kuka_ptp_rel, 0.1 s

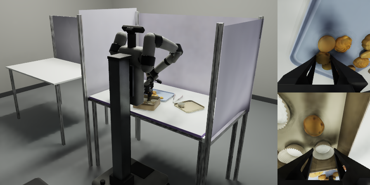R joints -73 9 -112 -97 -36 -7 -40, 275 72 29, -3 12 -99, -26 96 13, 59. L joints -54 29 -73 -73 43 60 -19, 487 180 20, 0 1 -100, -76 -65 0, 41. Torso joints 640. Base. Camera -1312 -1149 819, 73 59 -34, 63 -78 0

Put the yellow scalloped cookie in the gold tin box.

R: PTP_REL {A1 -0.31, A2 0.20, A3 0.14, A4 -0.32, A5 0.10, A6 -0.11, A7 -0.04}
R: GRIP(57.4)
L: GRIP(38.8)
